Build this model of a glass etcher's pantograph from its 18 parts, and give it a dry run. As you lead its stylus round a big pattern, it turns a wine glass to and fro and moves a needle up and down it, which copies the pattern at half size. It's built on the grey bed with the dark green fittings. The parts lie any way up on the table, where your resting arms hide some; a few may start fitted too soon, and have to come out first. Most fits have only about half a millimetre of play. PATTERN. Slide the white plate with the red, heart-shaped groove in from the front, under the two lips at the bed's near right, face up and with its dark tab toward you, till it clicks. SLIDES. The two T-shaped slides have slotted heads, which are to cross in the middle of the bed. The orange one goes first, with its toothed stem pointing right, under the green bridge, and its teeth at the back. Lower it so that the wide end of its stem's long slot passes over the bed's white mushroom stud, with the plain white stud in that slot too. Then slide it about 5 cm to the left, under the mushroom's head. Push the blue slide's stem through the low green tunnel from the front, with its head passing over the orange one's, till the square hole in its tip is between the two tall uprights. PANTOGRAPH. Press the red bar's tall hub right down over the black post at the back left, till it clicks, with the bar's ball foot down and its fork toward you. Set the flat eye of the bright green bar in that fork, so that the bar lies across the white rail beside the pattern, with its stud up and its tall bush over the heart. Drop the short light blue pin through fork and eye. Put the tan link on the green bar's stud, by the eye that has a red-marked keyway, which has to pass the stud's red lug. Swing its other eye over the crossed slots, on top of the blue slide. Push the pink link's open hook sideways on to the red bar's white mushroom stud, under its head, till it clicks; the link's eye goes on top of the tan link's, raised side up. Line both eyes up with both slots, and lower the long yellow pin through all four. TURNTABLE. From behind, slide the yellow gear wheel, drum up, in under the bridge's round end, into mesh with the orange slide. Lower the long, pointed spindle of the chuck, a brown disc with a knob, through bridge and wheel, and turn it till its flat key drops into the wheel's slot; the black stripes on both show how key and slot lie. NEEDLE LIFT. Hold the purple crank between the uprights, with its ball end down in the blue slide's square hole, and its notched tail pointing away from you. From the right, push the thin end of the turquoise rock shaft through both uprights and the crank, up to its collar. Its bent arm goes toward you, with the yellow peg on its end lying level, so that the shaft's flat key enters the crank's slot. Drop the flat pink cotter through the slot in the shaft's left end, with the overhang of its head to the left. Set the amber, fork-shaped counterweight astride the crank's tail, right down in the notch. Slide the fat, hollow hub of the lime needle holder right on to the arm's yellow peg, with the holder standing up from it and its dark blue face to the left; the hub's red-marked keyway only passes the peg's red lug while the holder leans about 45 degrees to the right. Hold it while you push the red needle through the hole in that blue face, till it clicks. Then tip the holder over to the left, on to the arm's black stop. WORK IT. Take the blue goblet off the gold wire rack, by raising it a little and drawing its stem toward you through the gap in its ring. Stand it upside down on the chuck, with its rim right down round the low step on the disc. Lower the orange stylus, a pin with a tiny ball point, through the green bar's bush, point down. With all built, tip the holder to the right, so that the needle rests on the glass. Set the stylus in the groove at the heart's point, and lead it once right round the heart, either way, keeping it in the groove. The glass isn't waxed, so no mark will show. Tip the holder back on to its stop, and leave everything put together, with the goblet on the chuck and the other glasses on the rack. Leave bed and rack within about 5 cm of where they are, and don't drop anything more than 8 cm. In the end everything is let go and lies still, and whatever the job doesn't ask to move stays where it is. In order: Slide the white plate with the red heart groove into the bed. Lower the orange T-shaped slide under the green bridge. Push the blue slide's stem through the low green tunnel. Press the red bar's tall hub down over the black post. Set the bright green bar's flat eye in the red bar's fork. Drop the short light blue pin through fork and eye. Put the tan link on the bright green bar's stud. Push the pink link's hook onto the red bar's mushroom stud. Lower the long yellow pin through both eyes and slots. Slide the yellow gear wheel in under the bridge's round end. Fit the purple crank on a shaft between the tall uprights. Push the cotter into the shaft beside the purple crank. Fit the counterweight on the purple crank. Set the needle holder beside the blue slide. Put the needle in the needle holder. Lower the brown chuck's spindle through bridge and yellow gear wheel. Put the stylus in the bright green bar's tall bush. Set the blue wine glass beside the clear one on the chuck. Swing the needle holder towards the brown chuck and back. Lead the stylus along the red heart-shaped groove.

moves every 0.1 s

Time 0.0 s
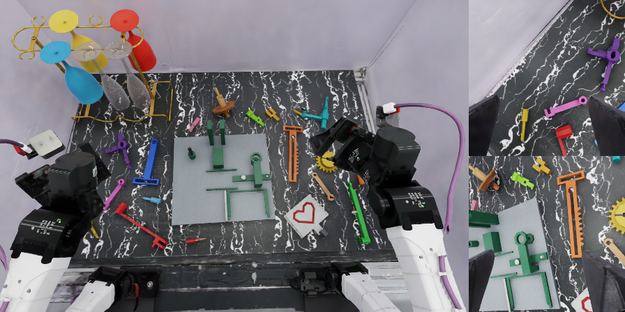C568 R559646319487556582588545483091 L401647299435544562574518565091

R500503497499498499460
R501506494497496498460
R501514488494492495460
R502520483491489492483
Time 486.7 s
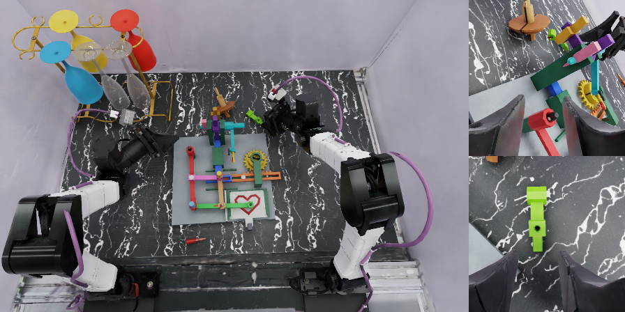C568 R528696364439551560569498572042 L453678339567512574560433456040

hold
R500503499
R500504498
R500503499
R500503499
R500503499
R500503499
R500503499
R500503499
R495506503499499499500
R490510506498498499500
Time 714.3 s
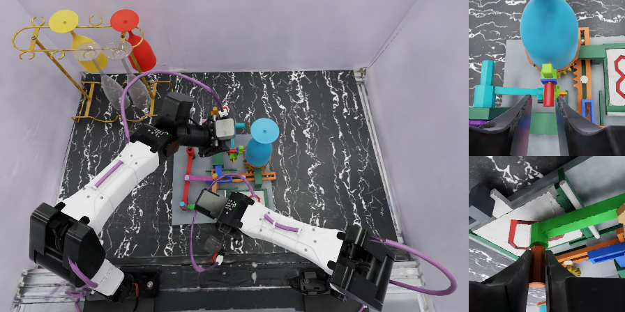C568 R505696283502600509413497550015 L497667325586550510506510401026

R510501495502500497490
R511501495502500497490
R511501495502500496490
R511501495502500496490
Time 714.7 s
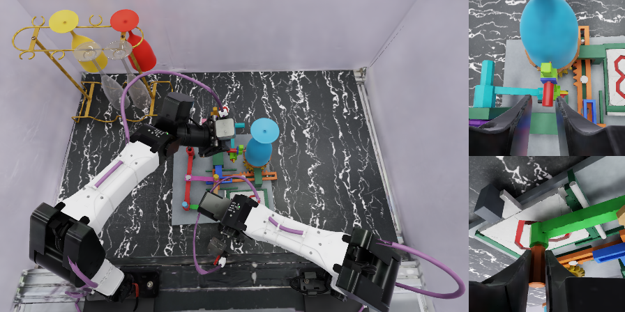C568 R507696281501600509413497549015 L497667325586550510506510401026

R510501495502500496490
R511501494502500496490
R512501494502500496490
R512501494502500496490
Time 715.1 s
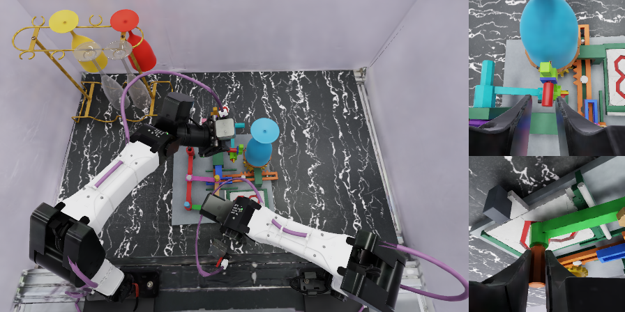C568 R509696280501600509413497549015 L497667325586550510506510401026

R512501494502500496490
R510501495502500496490
R508501497502500496490
R507501498502500496490
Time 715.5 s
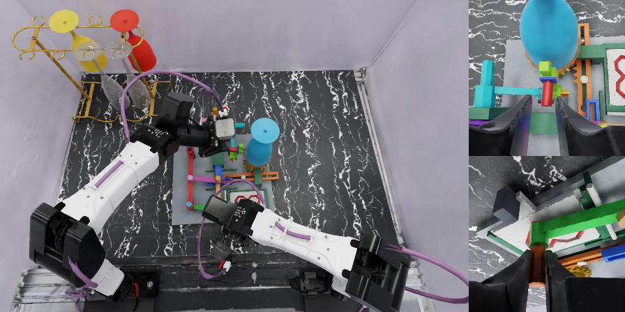C568 R510696279502600509413497549015 L497667325586550510506510401026

R506501499502500496490
R506500499502500496490
R506501499502500496490
R506501499502500496490
R506500499501500496490
R506500500
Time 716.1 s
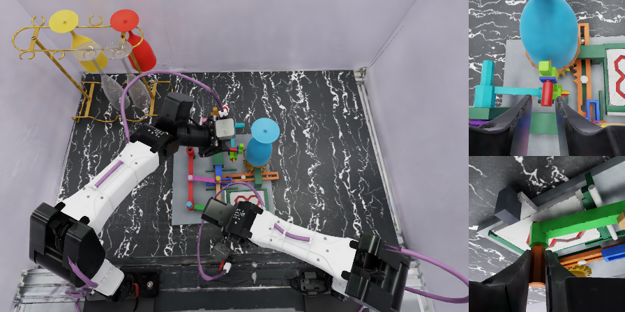C568 R510696279503599511413497549015 L497667325586550510506510401026

R505500500
R504500501
R503500502
R502500502
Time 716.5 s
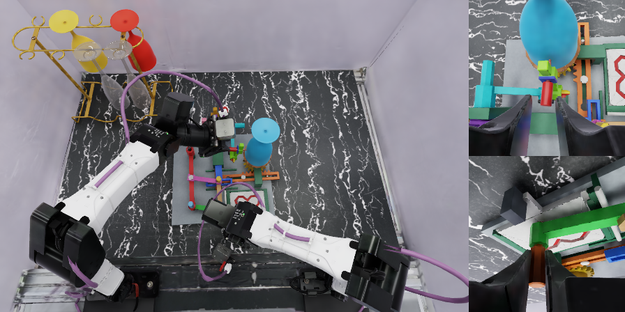C568 R511696278504599510413499549015 L497667325586550510506510401026

R501500502
R501500502
R501500502
R501500502
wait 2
R500500503501500500490
R498499504502499501490
R497499505
R497499506
R496499507
R495499507
R495499507
R495499507
R495499507
R495499507
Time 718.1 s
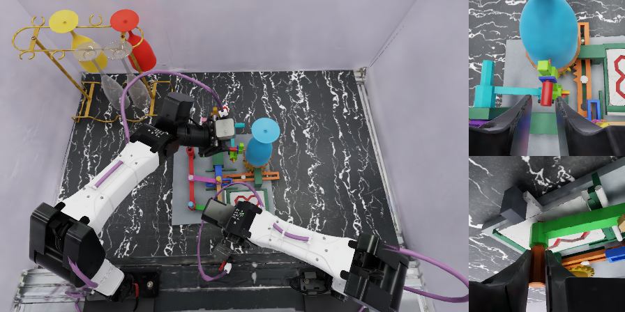C568 R511696278505599510413500549015 L497667325586550510506510401026

R495499507
R494499506
R494499505502499502490
R494499504
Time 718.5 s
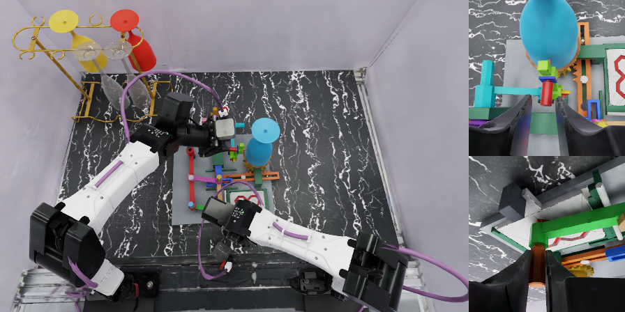C568 R511696279506599510413500549015 L497667325586550510506510401026

R494499503501500503490
R494499503501500503490
R494499502501500503490
R495499502
R495499501
R495499501
R496499501
R496499501
R496499501
R496499501
R496499501
R496499501
R497499501
R497499501
R497499501
R497499500
R497499500
R497499501
R497499501
R497499501
R497499501
R498499501
R498499498
R499500495500500501490
R499500495
R500500497
R500500497
R500500497
R500500497
R500500497
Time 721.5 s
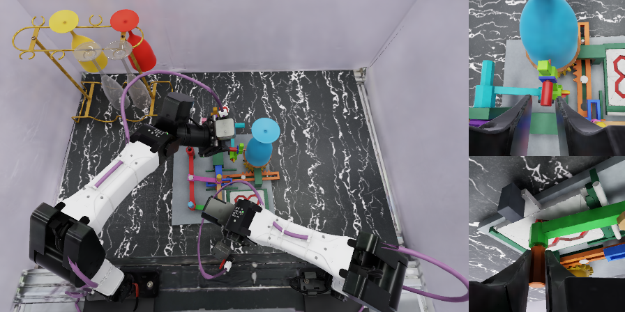C568 R510696280504599511413498549015 L497667325586550510506510401026

R500500497
R505501495
R509502494498500496490
R509501494498500496490
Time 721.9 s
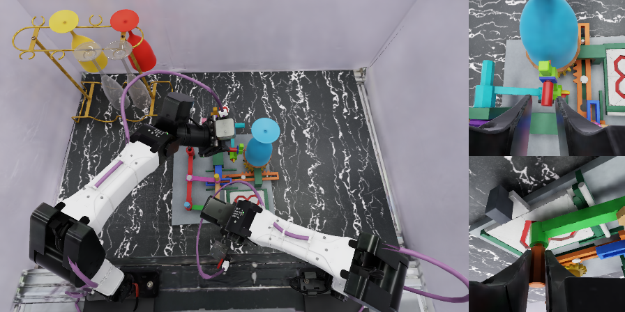C568 R508696280501599512413495548015 L497667325586550510506510401026

R509501494498501496490
R509501495498501496490
R509501495498501496490
R509501496498501496490
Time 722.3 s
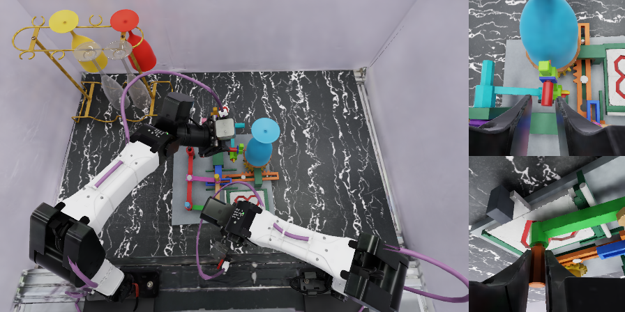C568 R509695280502599512413495549015 L497667325586550510506510401026

R508501497498501497490
R506501497499500497490
R505501498
R504502499
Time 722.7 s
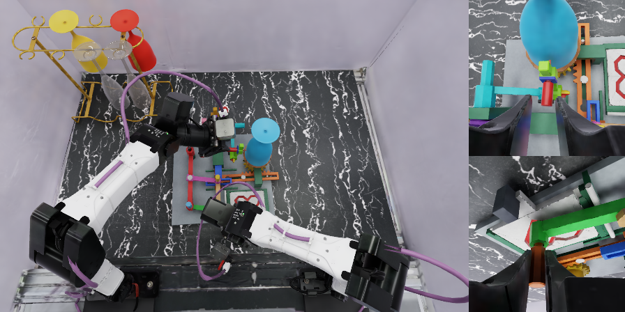C568 R509695279503599512413497549015 L497667325586550510506510401026

R504502499
R503502499
R503502499
R503502499
R502502499
R502502499
R502501500
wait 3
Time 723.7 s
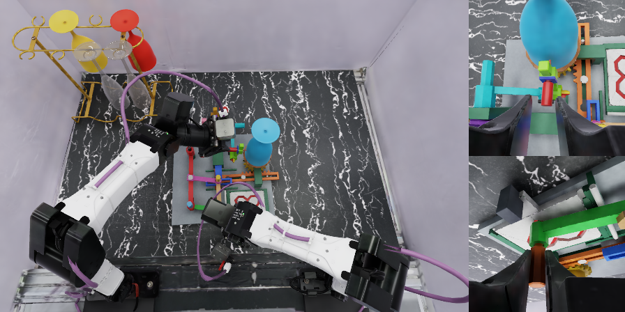C568 R510695279504599511413498549015 L497667325586550510506510401026

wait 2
R502501503
R505501506500498499490
R506501508
R507500508
R507500510
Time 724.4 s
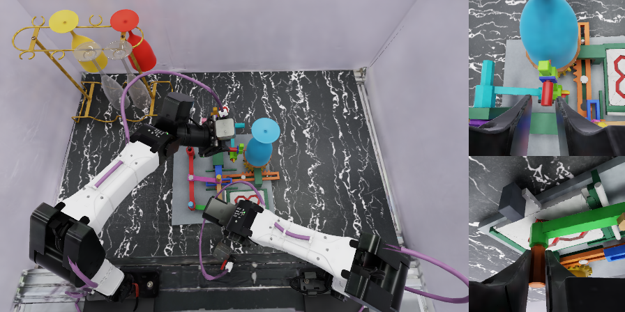C568 R511696280505599511412499547015 L497667325586550510506510401026

R508500510
R508500510
R507500509
R507500510
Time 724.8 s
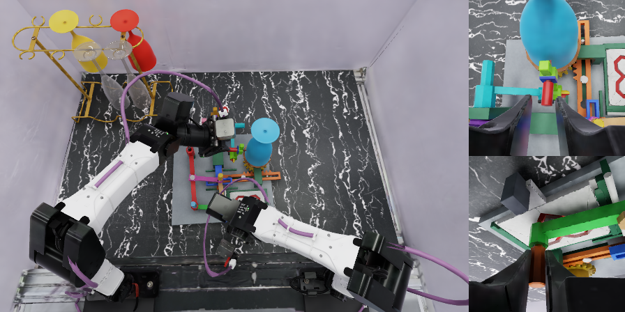C568 R513696281505599510412500547015 L497667325586550510506510401026

R507500511
R507500511
R507500511
R506500511
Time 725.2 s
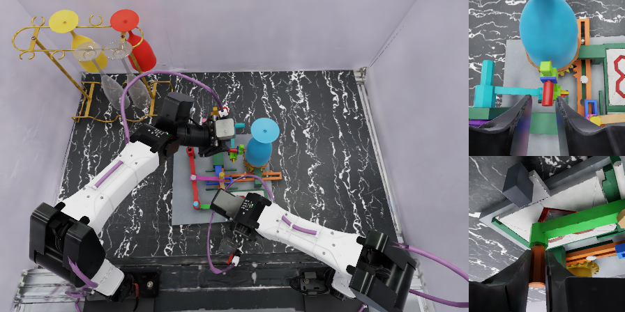C568 R515696283505599510412500547015 L497667325586550510506510401026

R506500512
R507500512
R507500512
R508500512502501501490
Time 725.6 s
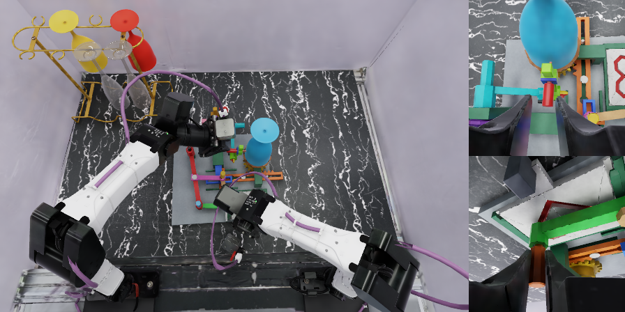C568 R517696285505599509412500547015 L497667325586550510506510401026

R508500511502502501490
R507500510502502501490
R504500508
R503500506
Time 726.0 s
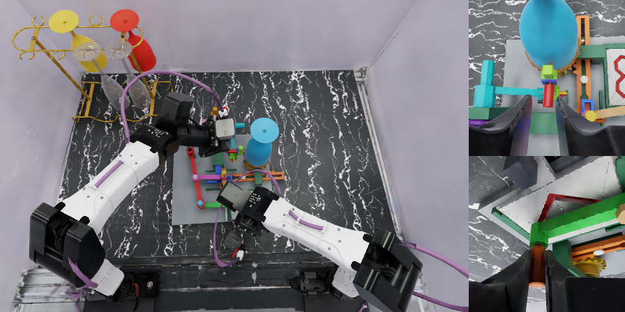C568 R518696286504599510412499548015 L497667325586550510506510401026

R502500506
R502500505
R502500506
R502500505
R501500505
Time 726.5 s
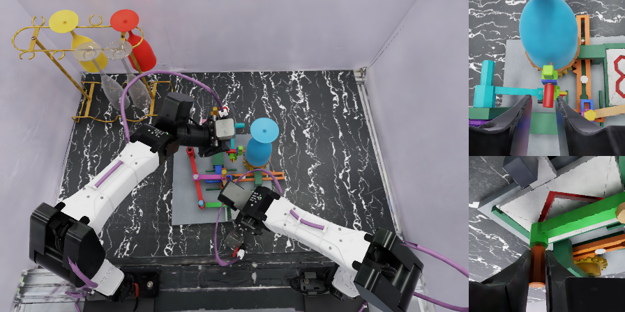C568 R519696287504599510413499549015 L497667325586550510506510401026

R500500503
R499500503
R499500502
R499500502
R499500502
R499500502
R499500502
R499500502
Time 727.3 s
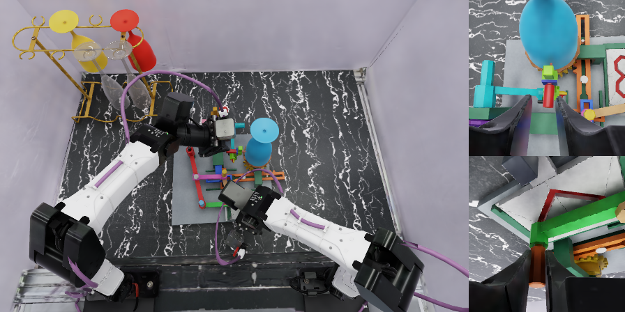C568 R519696287504599510413499549015 L497667325586550510506510401026

hold
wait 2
R498499503500499500490
R497499505500498500490
R498499507
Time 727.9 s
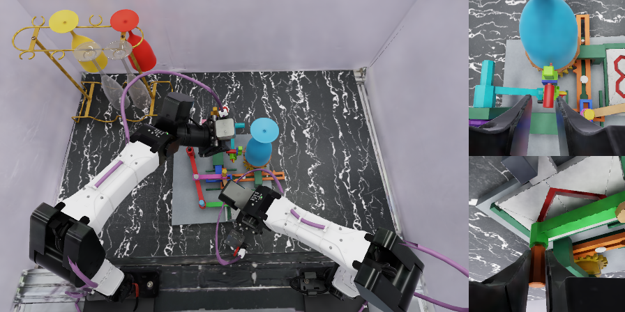C568 R520696287504599511412499548015 L497667325586550510506510401026

R498499508
R497499509
R497499510
R498499510500501500490
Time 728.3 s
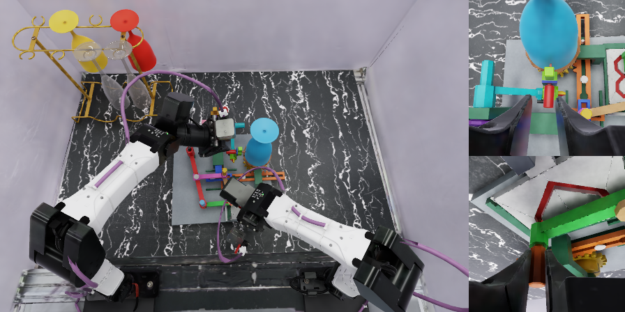C568 R520696289504599511412498547015 L497667325586550510506510401026

R498499510
R497499508
R497499506
R497499504
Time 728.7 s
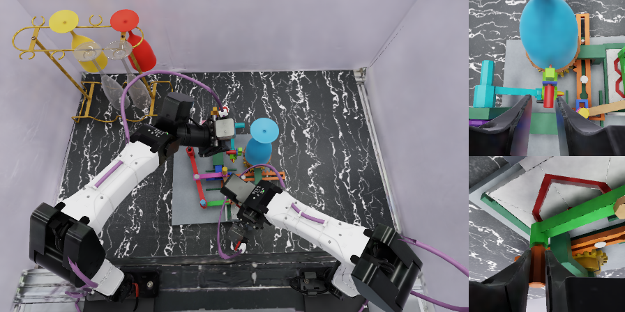C568 R520696291505599512412498548015 L497667325586550510506510401026

R496499503
R496499503
R497499503
R497499503
R497499502
R497499501
